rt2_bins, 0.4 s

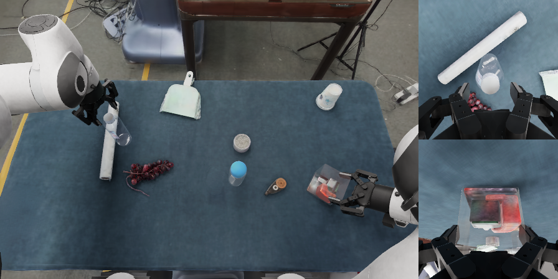R 321 -417 61, 42 64 -65, -84 54 -1, 85. L 509 306 203, 0 0 -100, 84 -54 -1, 60. Camera 123 -17 865, 41 1 -91, 1 -100 -1

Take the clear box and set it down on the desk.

0 115 107 130 128 128 128 0 128 128 112 128 129 128 195
